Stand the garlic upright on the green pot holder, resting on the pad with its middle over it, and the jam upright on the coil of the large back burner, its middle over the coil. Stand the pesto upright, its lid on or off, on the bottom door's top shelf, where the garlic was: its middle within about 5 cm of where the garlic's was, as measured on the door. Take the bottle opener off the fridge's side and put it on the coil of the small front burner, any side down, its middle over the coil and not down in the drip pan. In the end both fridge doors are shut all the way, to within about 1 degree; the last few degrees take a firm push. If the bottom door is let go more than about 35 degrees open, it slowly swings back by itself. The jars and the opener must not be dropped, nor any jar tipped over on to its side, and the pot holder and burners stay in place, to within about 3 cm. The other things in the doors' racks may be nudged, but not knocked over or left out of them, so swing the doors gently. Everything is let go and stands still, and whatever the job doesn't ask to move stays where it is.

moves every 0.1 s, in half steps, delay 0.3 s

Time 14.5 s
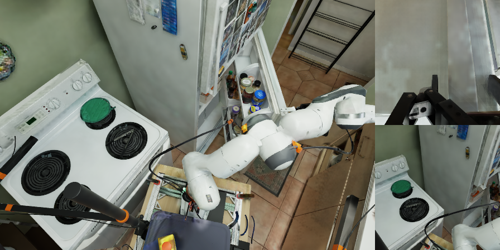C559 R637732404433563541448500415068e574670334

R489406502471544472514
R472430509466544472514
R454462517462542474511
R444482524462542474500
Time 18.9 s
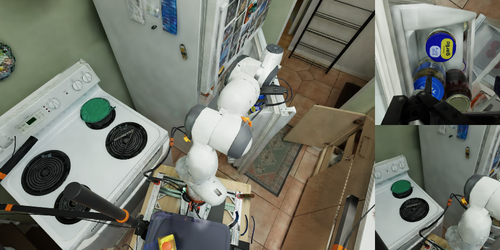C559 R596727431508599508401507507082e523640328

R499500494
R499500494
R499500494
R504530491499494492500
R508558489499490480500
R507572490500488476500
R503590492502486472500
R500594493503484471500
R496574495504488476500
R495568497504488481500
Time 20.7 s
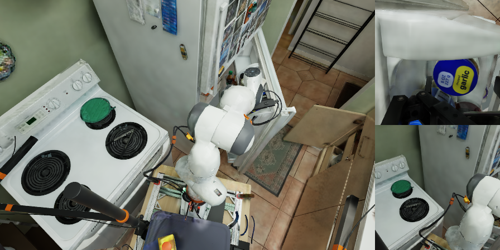C559 R601753428531595508405532494082e526641332

R510536510
R506520509
R504508508
R503502509
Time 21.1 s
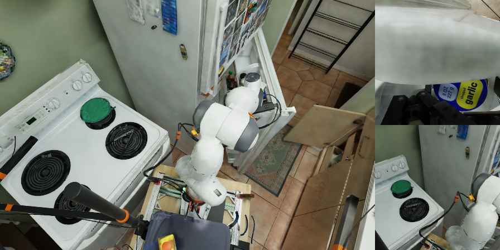C559 R603761429532595509406532493082e530643335

R503500509
R504500508506500499460
R504500508506500499460
R503500507503502500460
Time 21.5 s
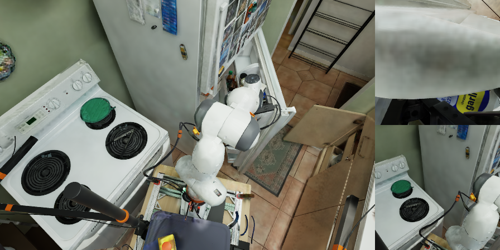C559 R604763429531595509405532493082e531643336

R500502503503502500460
R499502502502500501460
R499502502500500500460
hold
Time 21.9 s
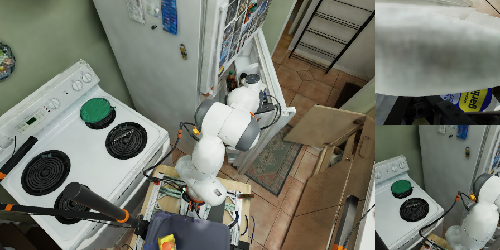C559 R604763429532594510406533494073e531643336

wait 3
R497494500
R497484500
R479440502
R460398501
R455354498500504514490
R459366496500502514490
R464350489500502524490
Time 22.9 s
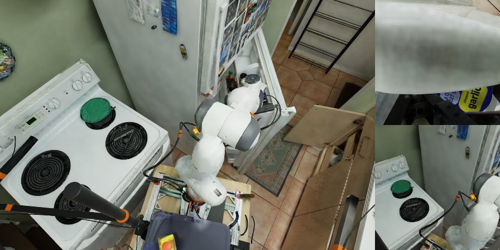C559 R604762430532594510406533495073e530643335

R463346484499504533490
R458336483499504543490
R441334476504494544490
R422340468509484540490
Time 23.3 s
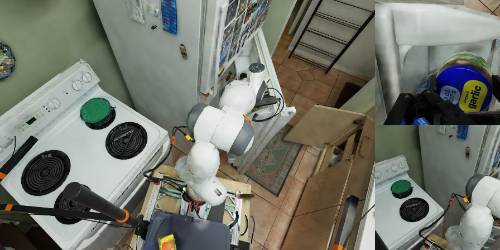C559 R600745430525596509403525499073e524640330

R405376461511476530490
R394408456512470521490
R388434454512466514490
R407456459510472510490
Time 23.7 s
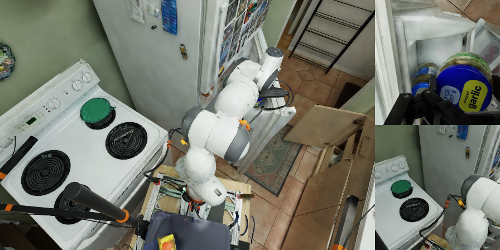C559 R594725426507599510400507500073e519639324

R403464457513472506490
R398466453514470508490
R389464449515466506490
R404466455514472505490
